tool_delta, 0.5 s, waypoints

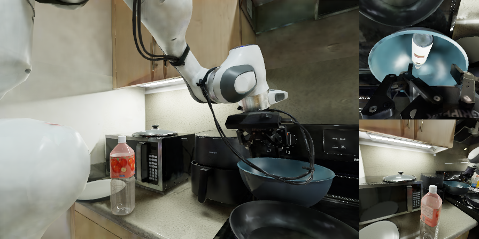R 276 118 569, 30 91 30, -77 5 64, 75. Camera 316, 0 0 100, 100 1 0

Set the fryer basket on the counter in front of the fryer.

R526609481493502501501
